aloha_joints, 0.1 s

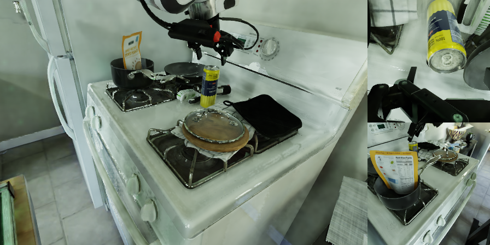R joints 15 13 -7 -107 10 148 -17, 723 108 169, 46 14 -88, -29 96 1, 88. Camera 222 -372 353, 54 65 -53, 79 -61 5
[0.255, 0.233, -0.129, -1.864, 0.183, 2.585, -0.302, 1.00]

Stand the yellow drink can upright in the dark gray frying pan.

[0.255, 0.233, -0.129, -1.863, 0.178, 2.585, -0.300, 1.00]
